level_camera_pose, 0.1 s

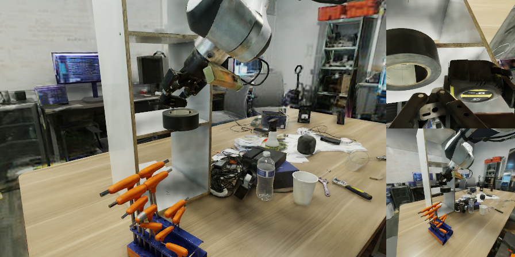R -63 118 681, -59 75 30, -64 -21 -74, 64. Camera 543, 0 29 96, 100 0 0
R484530420441575530436479426064

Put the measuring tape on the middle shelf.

R476529426436572527441476423024
